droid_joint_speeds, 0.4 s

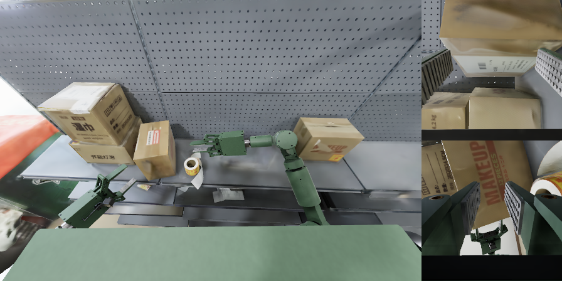R joints 127 -113 73 82 48 -75 -125, 512 78 131, 17 94 -29, -24 -25 -94, 28. L joints -31 -82 84 -135 64 -30 19, 406 331 108, 86 -51 -7, -7 1 -100, 85. Torso joints 353. Base. Head 0 49. Camera 111 1 609, 67 1 -74, -1 -100 -2

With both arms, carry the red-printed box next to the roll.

[0.41, -0.15, 0.08, -0.89, 0.29, 0.19, -0.31, 0.93, -0.47, 0.27, 0.16, 0.18, 0.20, 0.35, -0.42, 0.04, 0.000, 0.001, 0.000, 0.007, 0.00, 0.00]
